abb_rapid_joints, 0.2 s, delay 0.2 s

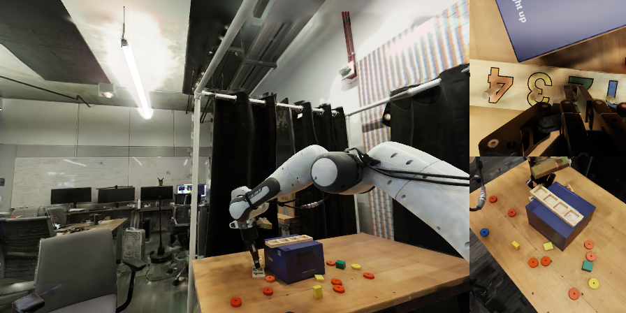R joints 5 46 6 -72 -15 111 -52, 719 77 31, -8 -20 -98, -92 38 0, 7. Camera -67 520 395, 90 -41 14, -41 -91 -4
MoveAbsJ [5.2,45.8,6.0,-71.6,-15.3,110.5,-52.2], vmax, fine, tool0;
g_MoveTo 7.2;

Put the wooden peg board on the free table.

MoveAbsJ [6.0,45.1,6.3,-66.8,-14.7,104.8,-52.8], vmax, fine, tool0;
g_MoveTo 0.0;
